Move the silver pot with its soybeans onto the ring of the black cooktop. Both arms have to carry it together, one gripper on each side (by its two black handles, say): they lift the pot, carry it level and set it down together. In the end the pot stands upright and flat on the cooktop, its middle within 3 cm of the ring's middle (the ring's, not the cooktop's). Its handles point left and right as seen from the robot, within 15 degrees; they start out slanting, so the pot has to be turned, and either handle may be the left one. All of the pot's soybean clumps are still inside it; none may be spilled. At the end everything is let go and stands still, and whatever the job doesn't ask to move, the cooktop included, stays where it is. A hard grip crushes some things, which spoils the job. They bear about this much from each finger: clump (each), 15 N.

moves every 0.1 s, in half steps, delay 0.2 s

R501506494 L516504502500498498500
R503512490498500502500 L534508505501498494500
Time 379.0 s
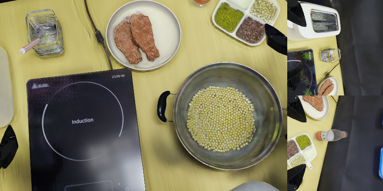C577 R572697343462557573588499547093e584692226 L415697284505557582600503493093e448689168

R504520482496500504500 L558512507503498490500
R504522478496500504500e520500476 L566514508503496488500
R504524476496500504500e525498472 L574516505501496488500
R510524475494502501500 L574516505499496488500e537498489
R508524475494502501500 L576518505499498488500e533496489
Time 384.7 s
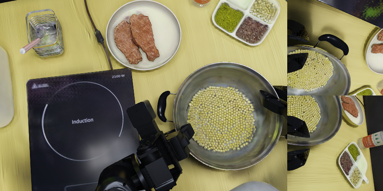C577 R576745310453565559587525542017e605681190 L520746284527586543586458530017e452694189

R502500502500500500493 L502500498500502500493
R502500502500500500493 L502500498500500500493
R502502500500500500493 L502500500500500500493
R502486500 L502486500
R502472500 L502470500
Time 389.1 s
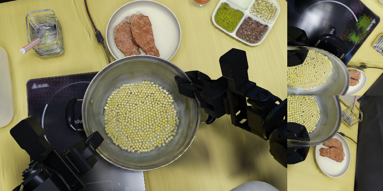C577 R515728314443566549578524558009e592691215 L465727278519585549578456546008e413673172

R422496501500492504492e480502540 L431508489498492502493
R422494501500490504492 L431506487498492502493
R422494499500490502492 L431508487498492502493
R422492499500492502492 L431508489498494502493
R422494497500492502492 L431508489498494504493
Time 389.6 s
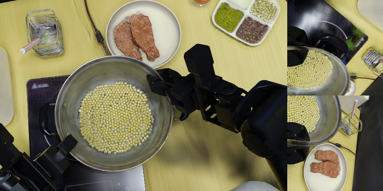C577 R498728315440566546574524563009e585692224 L450727276516585550575457550008e408665166

R428494497500492502492e484494541 L435506490498494504493
R448494497500494504492e503492536 L453506491
R458498498500494502492 L465510493498496502493
R462502496500494502492 L467514491
R464502497 L467514493498496500493
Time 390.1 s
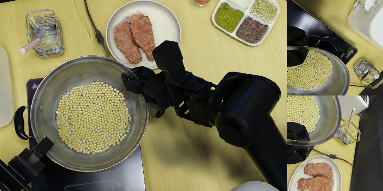C577 R484728316438566543571524566009e579691232 L438727275513585550573457553008e406660162

R468502497 L471512493
R476498498e512492525 L476510494
R482502498e522492526 L484514496
R488506497500496502492 L490516495
R488508495 L488518495
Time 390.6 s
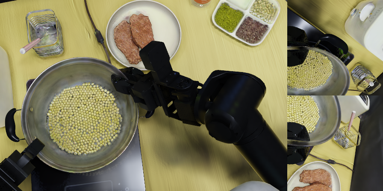C577 R478730316437565542570525567009e578691236 L432729274513585551572457555008e406658161

R488506495 L488518495498498502493
R488506495 L488518495
R488506497500496502492e514492519 L488516495
R488500497e514492519 L490512497
R494500495 L492510495
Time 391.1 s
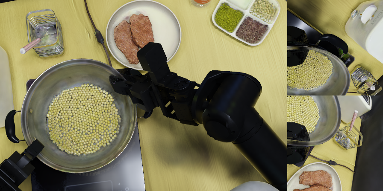C577 R476732316437565542570525567008e579690237 L431731274512585551571457555008e406659161

R495500493 L492508495
R495500493 L492508495
R495500493 L492508495
R495500491 L492508495
R497500494 L494508495
R497500494 L494506495
R498502496 L496506496
R498502496 L496504496
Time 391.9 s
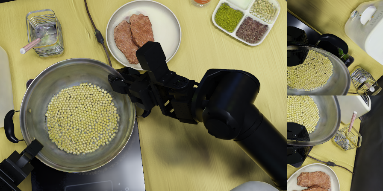C577 R475732316436565541569525568008e581689240 L431732274512585551571457555007e406659161

R498502496 L498504496
L498504498
L498502498
L498502498
L498502498
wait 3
R500502498500500498535 L500502498500500500535
R500502498500500498535 L500502498500500500535
R498496502500500502530 L500500500500500500529
R498494504502500502513 L504494504502500500512
R500496504 L502494504
L504496504
L502498504
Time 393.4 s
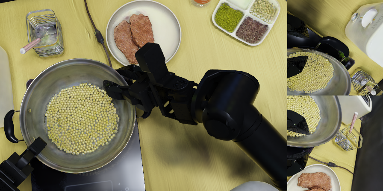C577 R475732316436565541569525568041e581689240 L430733273511586550571458556041e406659161

hold
R509482495500500500523 L498480496500500500524
R519466490500500500523 L497464488500500500524
R529444487500502500540 L494446481500500500540
R536432481500502500535 L490434477500500500535
R532430485502500502525e524496500 L490436481502500502525
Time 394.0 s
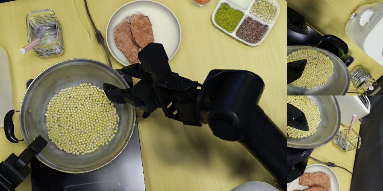C577 R478728314436566540569525568062e582689239 L431728272512586550571457556063e406657159

R527438487502500502512e526494506 L490442483502500502512
R518470496 L493468489
R504486502 L492490497
hold
hold
